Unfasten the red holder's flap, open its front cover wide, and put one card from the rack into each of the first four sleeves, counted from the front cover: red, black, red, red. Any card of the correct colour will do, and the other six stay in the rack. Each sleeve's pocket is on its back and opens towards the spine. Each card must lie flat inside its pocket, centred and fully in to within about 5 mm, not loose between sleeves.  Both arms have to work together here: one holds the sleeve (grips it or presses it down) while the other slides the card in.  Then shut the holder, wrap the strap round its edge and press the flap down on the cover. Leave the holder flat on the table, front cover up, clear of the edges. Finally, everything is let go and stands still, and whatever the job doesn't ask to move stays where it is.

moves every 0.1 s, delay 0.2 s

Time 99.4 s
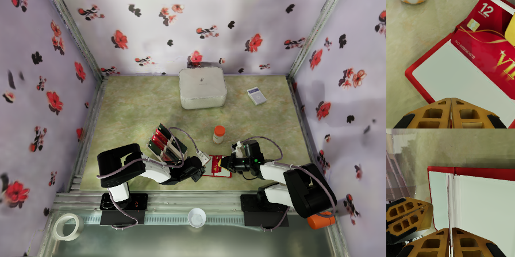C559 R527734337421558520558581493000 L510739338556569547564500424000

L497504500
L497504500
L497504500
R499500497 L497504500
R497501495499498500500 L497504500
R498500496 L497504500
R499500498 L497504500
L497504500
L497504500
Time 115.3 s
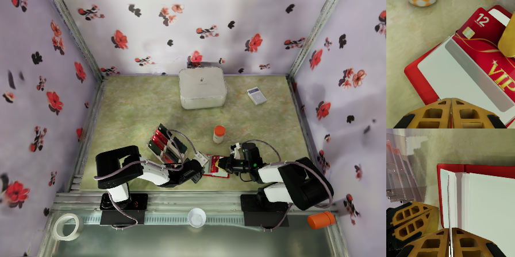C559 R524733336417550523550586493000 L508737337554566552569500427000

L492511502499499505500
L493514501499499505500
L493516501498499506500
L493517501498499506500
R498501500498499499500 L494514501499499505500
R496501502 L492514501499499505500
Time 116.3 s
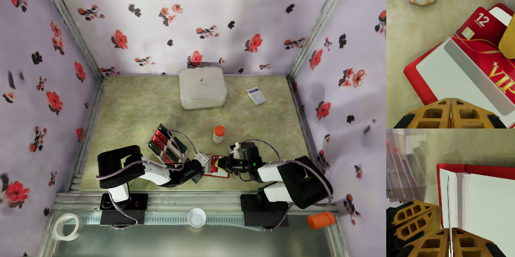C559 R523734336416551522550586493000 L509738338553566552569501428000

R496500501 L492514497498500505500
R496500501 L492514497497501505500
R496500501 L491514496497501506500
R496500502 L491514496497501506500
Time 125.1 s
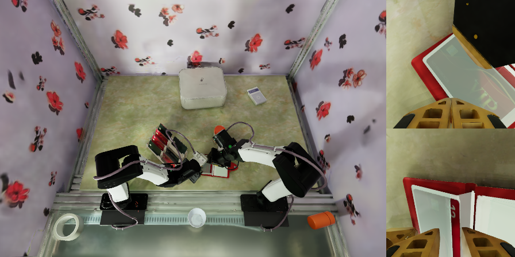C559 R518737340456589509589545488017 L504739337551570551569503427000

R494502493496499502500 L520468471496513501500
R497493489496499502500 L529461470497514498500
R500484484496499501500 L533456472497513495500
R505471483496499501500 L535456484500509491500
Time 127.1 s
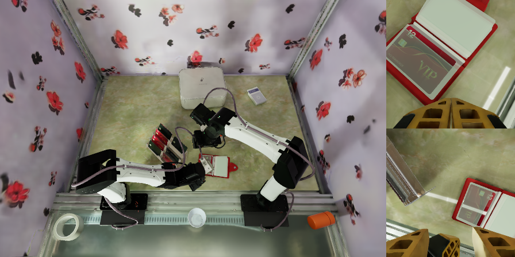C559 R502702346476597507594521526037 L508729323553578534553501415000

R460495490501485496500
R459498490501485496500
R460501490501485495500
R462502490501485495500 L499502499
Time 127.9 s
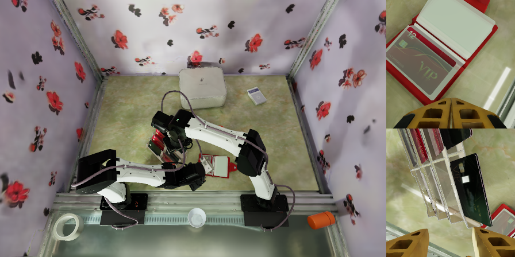C559 R478706345488599512586504552037 L509729323553578534553501415000

R489508492498490497500 L499502500
R496509494498491498500
R496510496498492499500
R495512495497492499500
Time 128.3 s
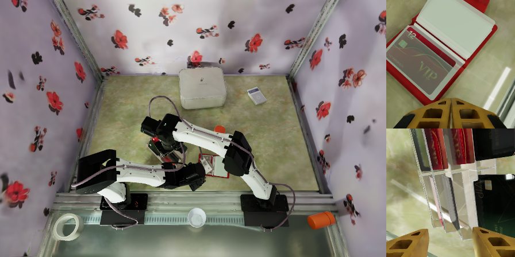C559 R472711345493599514580497560037 L509729323553578534553501415000

R495514494497493500500
R494515494496494500500
R493514494496494501500
R491512494497495502500
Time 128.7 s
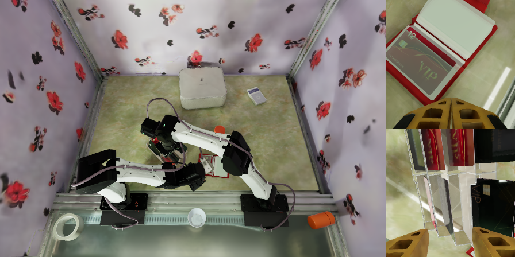C559 R473713346497599516576492565037 L509729323553578534553501415000

R491512494497495502500
R491511494497496502500
R490508493496497503500
R491506492496497503500
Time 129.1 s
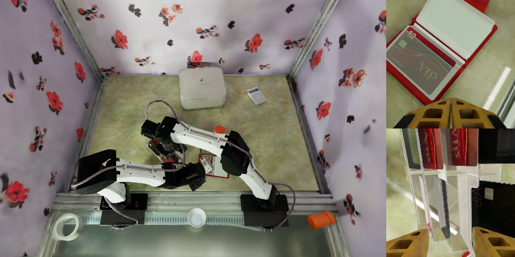C559 R474716347499599516573489568037 L509729323553578534553501415000

R491505491495498503500
R491505491495498503500
R492504491495498503500
R492503492495498504500
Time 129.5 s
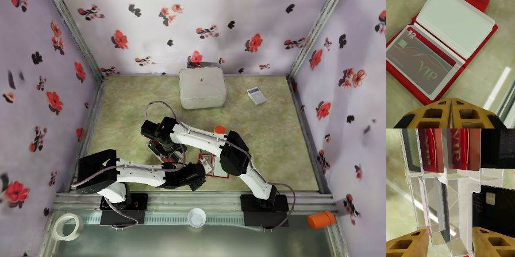C559 R473717347499599517572489568037 L509729323553578534553501415000

R493501493496499504500
R496501494497499503500
R498500496
R499498498
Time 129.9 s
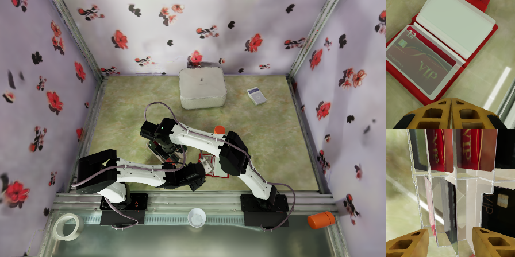C559 R471718345497599514572493569037 L509729323553578534553501415000

R500496500
R500496501
R500496501
R500496501
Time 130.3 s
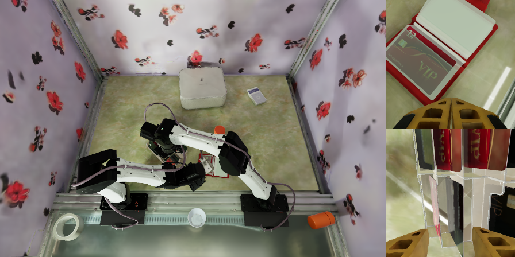C559 R471719345496599512571494570037 L508729323553578534553501415000

R500496501
R500496501
R500496501
R500496501
R500501501500501499500
R500505501
R501509501499501498500
R501513501499500497500
R501513501499500496500
R501514501499501496500
R501516501499501496484
R501517501499501496484
R501517500498500496480
R502518500498501495488
R502517500498501495484
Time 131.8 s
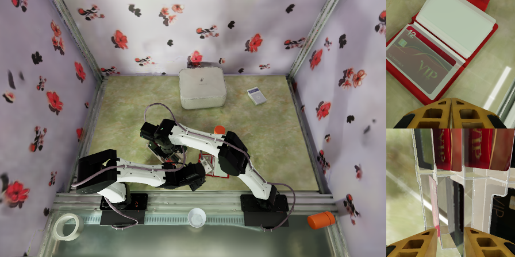C559 R471720344497599512571494570016 L508729323553578534553501415000

R501516501499501496490
R501513501499501497500
R501511501499501497500
R500500498500499499500
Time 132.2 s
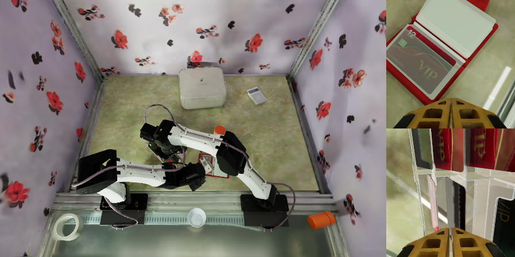C559 R471722344498599511571493570000 L508729323553578534553501415000

R500490495501498501500
R501475495502498504500
R503461496503498507500
R504458497504499508500
R504449495505499510500
R503449492504498510500
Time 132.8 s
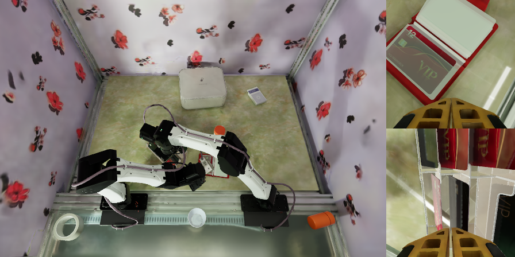C559 R470716344494599513570495571000 L508729323553578534553501415000

R503460491503498508500
R514463493500502508500
R525462496497506508500
R532460498495510510500
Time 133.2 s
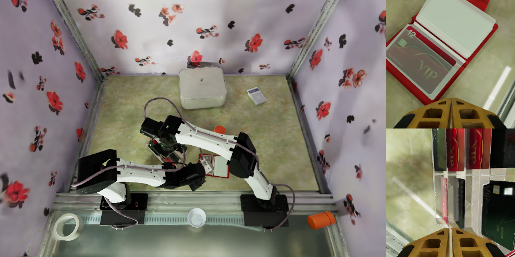C559 R470704342484597517570499572000 L508729323553578534553501415000

R538465504493513512500
R545475509492515512500
R545484511491515511500
R540490511492514513500
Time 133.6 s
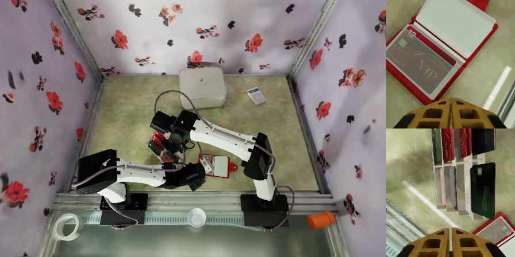C559 R479695341478596515574507567000 L508729323553578534553501415000

R535492510493513515500
R535494509493512516500
R534495507493513517500
R534497504494512517500
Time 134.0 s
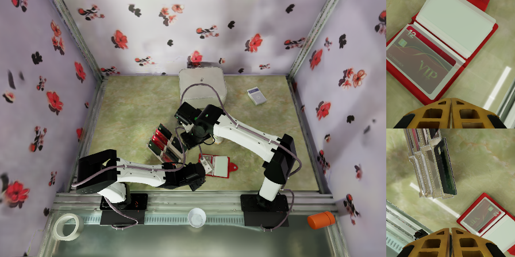C559 R496694345473596511582517554000 L508729323553578534553501415000

R533499501494512517500
R532501497494512517500
R531502494494512517500
R530504491495511517500
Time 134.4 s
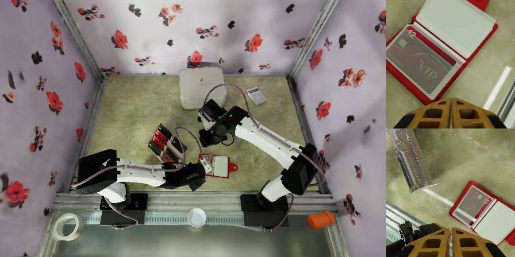C559 R510696346464593509587530540000 L508729323553578534553501415000

R530504490495511517500
R530505490495511517500
R529506490495511517500
R529507488495510516500
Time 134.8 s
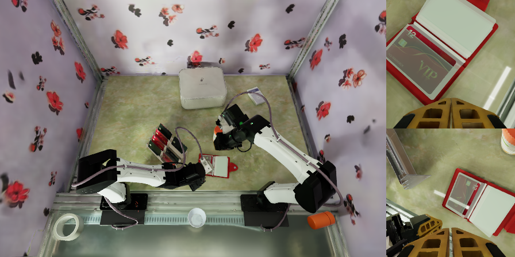C559 R525700342453588509587544523000 L508729323553578534553501415000

R529507487495509516500
R529507486495507516500
R530509484495507516500
R531511479494506515500
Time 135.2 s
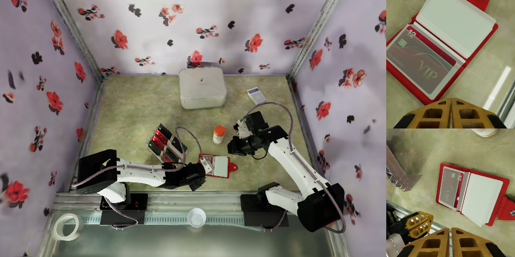C559 R536704340445583513584554508000 L508729323553578534553501415000

R530511476493505515500
R527514476494503514500
R524518476495500514500
R520521477496499513500
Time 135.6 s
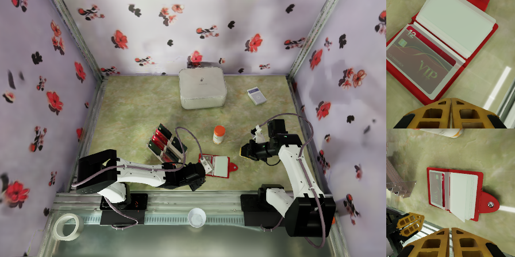C559 R551709337438576519576564492000 L508729323553578534553501415000

R504519483499497510500 L497501506502496497500
R489517490502495508500 L494501512503493495500
R479514497505494506500 L491503518505489493500
R481513504506497505500 L489502521506487492500
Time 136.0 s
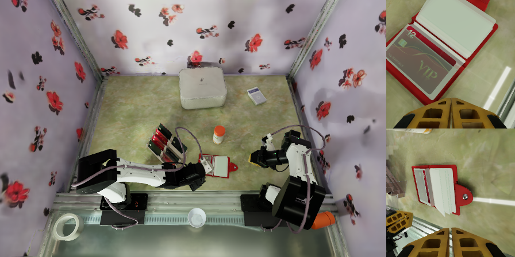C559 R557717333434573516572568486000 L508729323553578534553501415000

R486507507505501504500 L492499521506488491500
R489505508504503504500 L494496521506488490500
R490503507503503504500 L495495519505489490500
R490504504502503505500 L495495518505489491500
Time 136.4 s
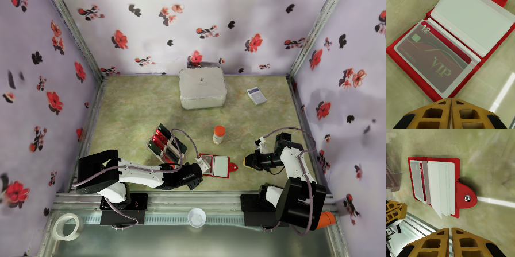C559 R554721333433572515572569493000 L506732326553575540558503418000

R490504503502502505500 L495495517505489492500
R491502499500502505500 L496496514504491493500
R490500496498502505500 L496497511502493495500
R491500493496502506500 L495499509501494496500
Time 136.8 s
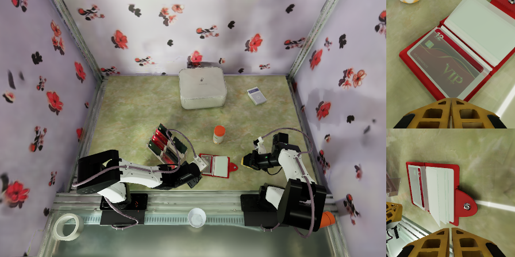C559 R552724334433572517572569493000 L505731330554570547563503422000

R492499493497502506500 L495500507501494497500
R493499495497501505500 L496500506501495497500
R493498496498501505500 L496500506501495497500
R494497496499501505500 L496500505501496497500
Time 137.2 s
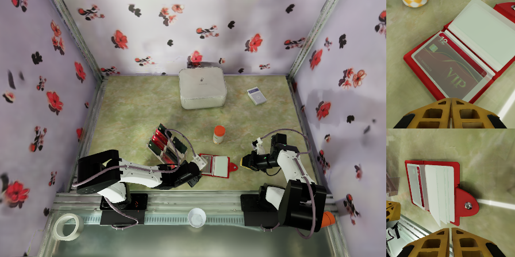C559 R551725333433572516572569491000 L505730331554569548564503423000

R494497497499501505500 L497500504501497498500
R494497497499501505500 L499499502
R495498497499501504500 L501498501
R497498498
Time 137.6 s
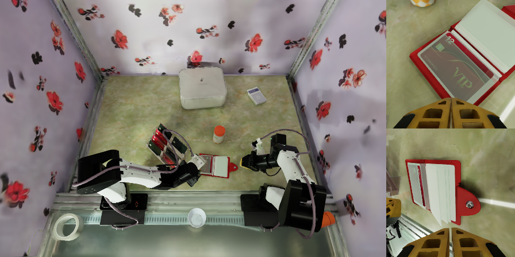C559 R550724333432571516571570490000 L504731332554567550567502426000

R498498499
hold
hold
hold
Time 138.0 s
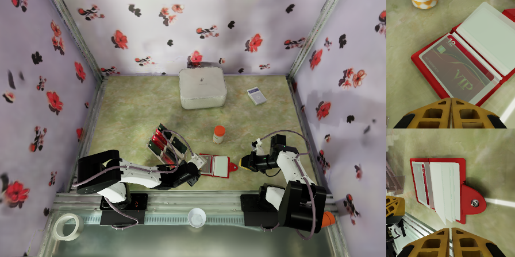C559 R550724333430569516569572490000 L504730332554567551567502426000

hold
R492483506500500500514
R483465511500500500508
R472454521502498497509
R466452528502497494500
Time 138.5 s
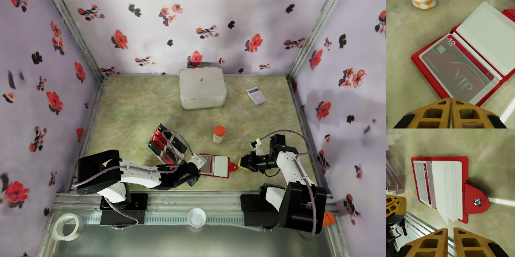C559 R548722332429569515569572490006 L504730332554567551567502426000

R466466528501497490509
R470477530503497486507
R476485532505498485500
R476485534508497485507
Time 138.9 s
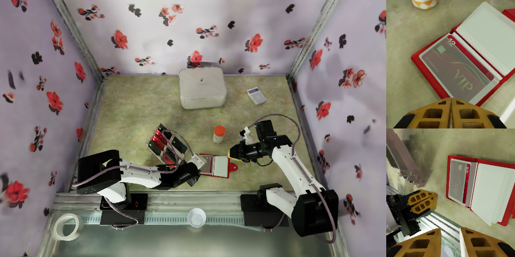C559 R535708337430571508571570501016 L504730332554567551567502426000

R474484536510496485506
R473485535511495485500
R471488531511494485507
R469492526511494484507
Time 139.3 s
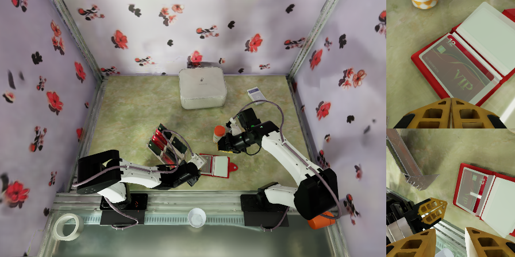C559 R523702344439579504579560513024 L504730332554567551567502426000

R471494522510494484500
R470499516509493483506
R469503512510493483506
R470506508509494483500
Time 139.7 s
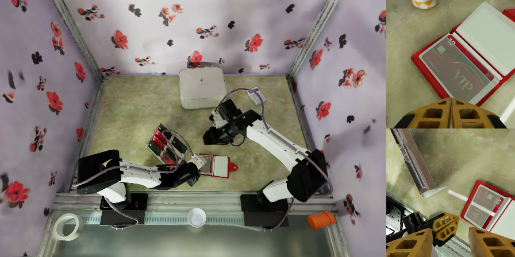C559 R512699348447585503582551526032 L504730332554567551567502426000

R470508505510494483505
R469509505510494483505
R470509506511494484500
R469510505511493484500
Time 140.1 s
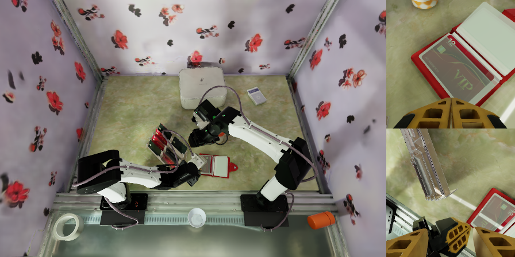C559 R497701346458591502583537541041 L504730332554567551567502426000

R469511504511493483500
R470511504511493483500
R471514503511492483500
R472515503512491483500
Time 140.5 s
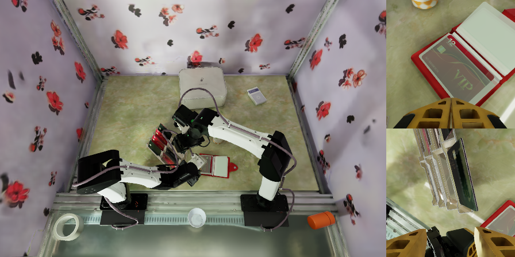C559 R485702344467594503581527552041 L504730332554567551567502426000

R474516503512491483500
R486513506510494486500
R497519510509494486500
R505522515509495486500
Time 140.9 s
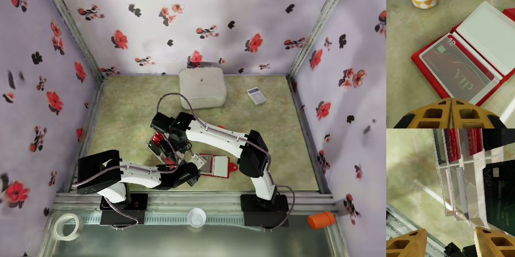C559 R472706341476597506577515562041 L504731332554567551567502426000

R503525516510494487500
R502525515510494488500
R501521513509494490500
R500517513509494491500
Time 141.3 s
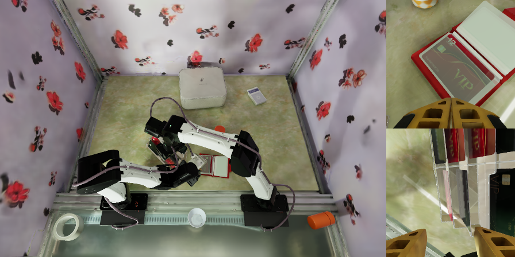C559 R472712341485599509575505566041 L504731332554567551567502426000

R500514514508495493500
R500513513507497493500
R500513513506498494500
R500514512506498494500
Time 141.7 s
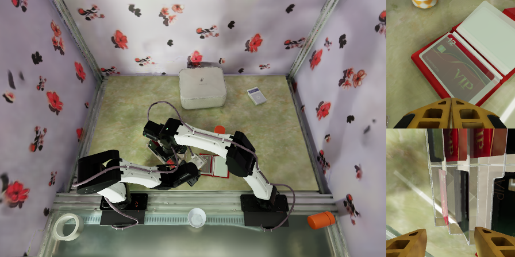C559 R472715342489599510572501569041 L504731332554567551567502426000

R501515511506498493500
R501512511506498494500
R501510511506499495500
R500508512506499495500
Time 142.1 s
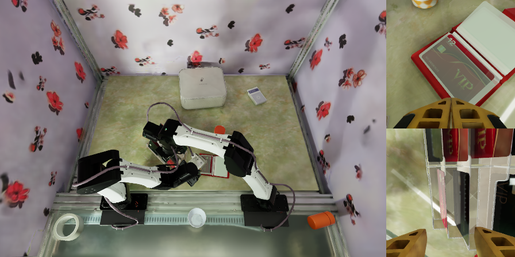C559 R472717342491599510572500570041 L504730332554567551567502426000

R500507512506499496500
R500507512506499496500
R501507511506499496500
R501506510505499496500
R501503507504499497500
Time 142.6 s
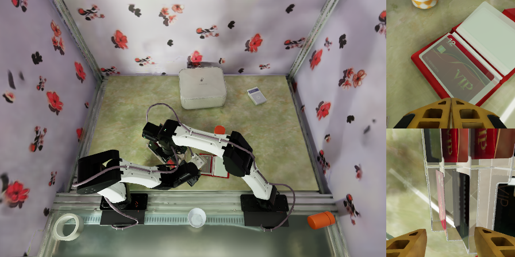C559 R472718342492599511571498570041 L504730332554567551567502426000

R500500505
R501499502
hold
R502501499
